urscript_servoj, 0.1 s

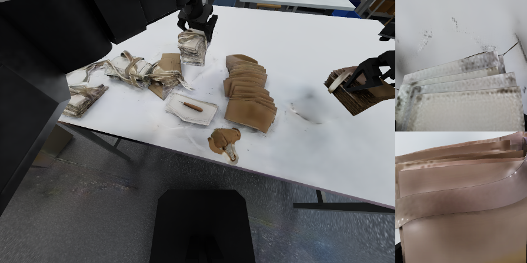R joints -107 80 110 -107 -93 -20 72, 502 -433 111, 25 2 -97, 10 -99 1, 82. L joints 87 -8 -84 48 84 11 -67, 784 18 118, 37 -21 -90, -49 -87 0, 84. Torso joints 92. Base. Camera 217 25 355, 50 0 -87, 0 -100 0
servoj([-1.8652, 1.4023, 1.9150, -1.8692, -1.6194, -0.3536, 1.2513]) # right
rq_move(45) # right
servoj([1.5216, -0.1311, -1.4734, 0.8304, 1.4641, 0.1870, -1.1656]) # left
rq_move(42) # left
set_torso([0.092])
set_base([0.000, 0.000, 0.0000])

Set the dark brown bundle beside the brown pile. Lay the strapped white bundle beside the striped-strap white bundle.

servoj([-1.8692, 1.4071, 1.9121, -1.8727, -1.6206, -0.3536, 1.2524]) # right
rq_move(149) # right
servoj([1.5191, -0.1340, -1.4731, 0.8311, 1.4602, 0.1875, -1.1656]) # left
rq_move(147) # left
set_base([0.000, 0.000, 0.0001])
